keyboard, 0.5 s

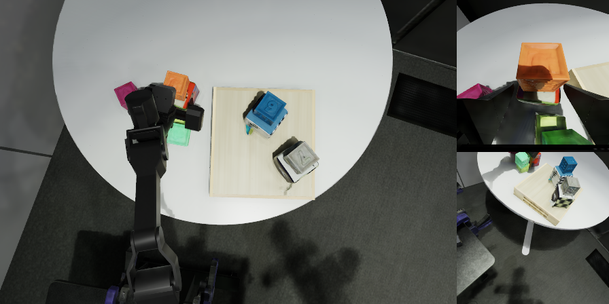R -141 850 234, 18 69 70, 97 -1 -24, 86. Camera 942, 0 99 11, 100 0 0

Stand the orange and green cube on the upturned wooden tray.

> d5 f21 w17
